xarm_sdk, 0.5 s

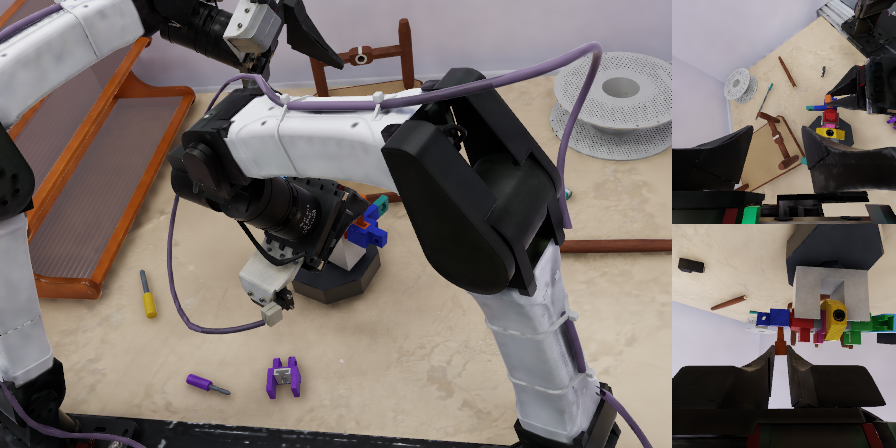R 257 -58 168, 44 -31 -84, 49 87 -6, 17. L 367 -22 266, -15 -91 -39, -84 32 -43, 77. Camera -250 -196 701, 65 21 -73, 14 -98 -16
right.set_servo_cartesian([257.0, -58.0, 167.8, -175.8, 32.3, 152.8])
right.set_gripper_position(167)
left.set_servo_cartesian([366.6, -22.3, 266.1, -132.4, -54.2, -152.6])
left.set_gripper_position(739)

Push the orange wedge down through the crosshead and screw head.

right.set_servo_cartesian([256.0, -57.6, 161.7, -176.5, 32.3, 152.6])
right.set_gripper_position(15)
left.set_servo_cartesian([366.5, -22.3, 265.9, -132.4, -54.1, -152.6])
left.set_gripper_position(741)
